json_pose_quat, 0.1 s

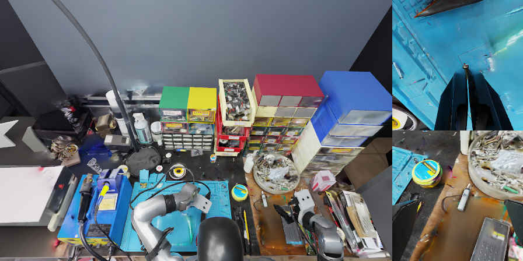R 228 -273 163, 73 35 -58, 38 -92 -7, 82. L 258 92 49, 6 0 -100, -89 44 -5, 2. Camera -74 66 935, 65 0 -76, 1 -100 0
{"right": {"position": [0.228, -0.273, 0.163], "rotation": [0.119, -0.876, -0.154, -0.440], "gripper": 0.082}, "left": {"position": [0.258, 0.092, 0.049], "rotation": [0.024, -0.527, 0.850, -0.016], "gripper": 0.002}}

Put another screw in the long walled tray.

{"right": {"rotation": [0.120, -0.876, -0.155, -0.440]}, "left": {"position": [0.316, 0.061, 0.051], "rotation": [0.053, -0.433, 0.899, -0.036], "gripper": 0.000}}
